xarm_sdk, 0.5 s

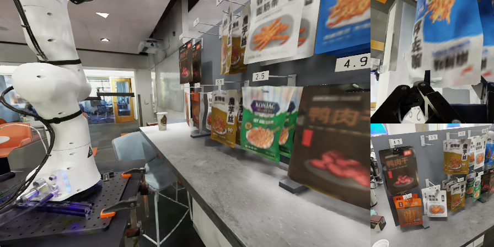R 689 -225 620, 67 -49 -55, 58 82 -3, 60. Camera 316 -531 291, 13 97 -19, 99 -14 -3
arm.set_servo_cartesian([688.7, -224.9, 619.9, -177.1, 56.4, 147.1])
arm.set_gripper_position(580)

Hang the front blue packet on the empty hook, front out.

arm.set_servo_cartesian([665.3, -238.3, 586.2, -178.5, 64.3, 142.3])
arm.set_gripper_position(576)
